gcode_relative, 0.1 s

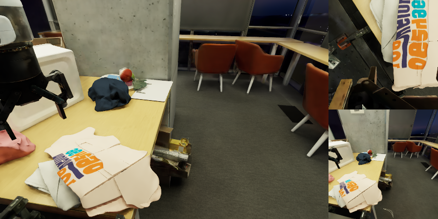R 419 64 231, 0 3 -100, 88 -47 -1, 87. Camera 199 -248 447, 83 17 -52, 21 -98 1

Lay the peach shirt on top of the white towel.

G91 G1 X0.3 Y0.0 Z-1.1 A0.0 B0.0 C0.0 S87.2
